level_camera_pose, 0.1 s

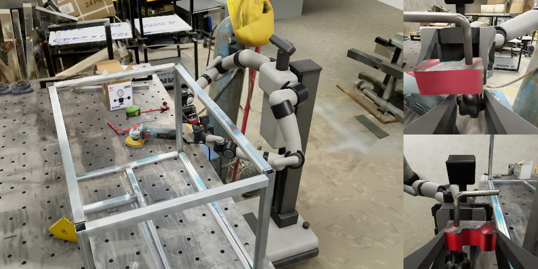R -44 1044 1651, 46 -5 -89, -89 3 -46, 47. L -29 1075 1655, -46 -5 89, 89 -2 46, 27. Camera 1217, 0 56 83, 100 0 0
R489761663546495411411503454047 L493769664454495589589498546027

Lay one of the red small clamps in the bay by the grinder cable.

R489761663546495411411503454005 L493769664454495589589498546000
